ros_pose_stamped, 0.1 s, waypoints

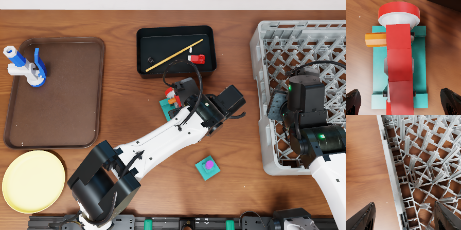R 324 -247 210, 68 -16 -72, -22 -98 1, 52. L 316 0 122, 47 18 -87, 40 -92 2, 72. Camera 29 38 898, 34 1 -94, 1 -100 0
right_pose: {position: {x: 0.3241, y: -0.2473, z: 0.2096}, orientation: {x: 0.922, y: -0.101, z: 0.372, w: 0.044}}
right_gripper: {position: 0.0524}
left_pose: {position: {x: 0.3156, y: 0.0000, z: 0.1222}, orientation: {x: -0.945, y: -0.198, z: -0.255, w: 0.042}}
left_gripper: {position: 0.0716}

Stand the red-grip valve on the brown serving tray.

right_pose: {position: {x: 0.3235, y: -0.2474, z: 0.2097}, orientation: {x: 0.921, y: -0.107, z: 0.373, w: 0.043}}
right_gripper: {position: 0.0526}
left_pose: {position: {x: 0.3142, y: 0.0027, z: 0.1178}, orientation: {x: -0.946, y: -0.193, z: -0.253, w: 0.051}}
left_gripper: {position: 0.0725}
